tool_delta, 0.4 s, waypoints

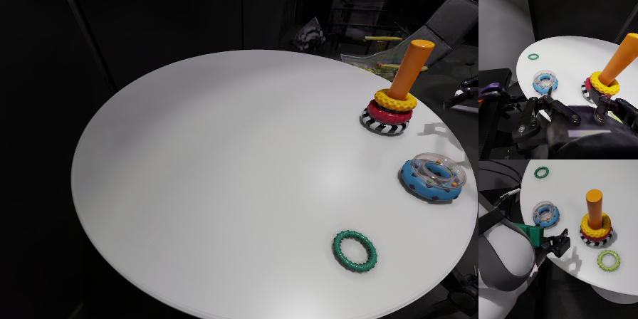R 430 273 365, -87 49 -11, -16 -5 99, 88. Camera 359, -1 72 69, 100 1 0

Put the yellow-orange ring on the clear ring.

R475617509506498503500
